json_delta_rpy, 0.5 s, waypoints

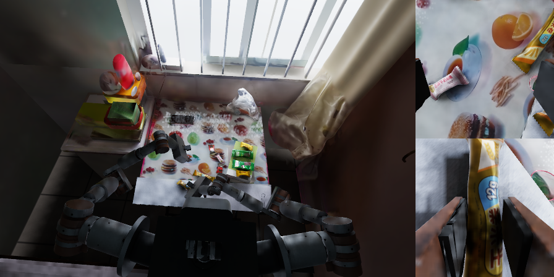R 324 113 24, 30 50 -81, 86 -50 0, 23. L 489 139 134, 14 -39 -91, -94 -34 0, 72. Camera -93 -3 1249, 53 2 -85, 6 -100 1

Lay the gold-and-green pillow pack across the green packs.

{"right": {"position": {"x": -0.4, "y": -0.6, "z": 23.9}, "grip": 0.29}, "left": {"position": {"x": 0.1, "y": 0.0, "z": 0.1}, "grip": 1.00}}
